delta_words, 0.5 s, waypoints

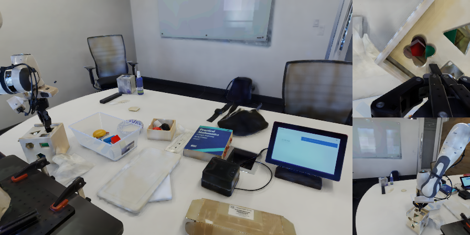R -612 499 889, 0 100 0, -69 0 72, 0. Camera 642, -1 45 89, 100 3 0

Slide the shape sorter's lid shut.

R right 23 down 8 near 9 tipnear 1 ccw 1
